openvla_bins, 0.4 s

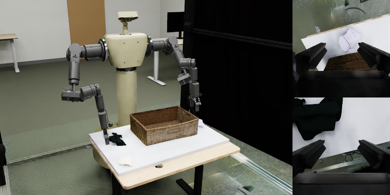R -241 265 1686, 11 92 37, 23 34 -91, 76. L 350 81 1993, 8 93 35, 25 32 -91, 75. Camera 874, 0 -94 -34

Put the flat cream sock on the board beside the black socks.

128 128 128 128 128 128 255 105 119 92 115 168 155 255
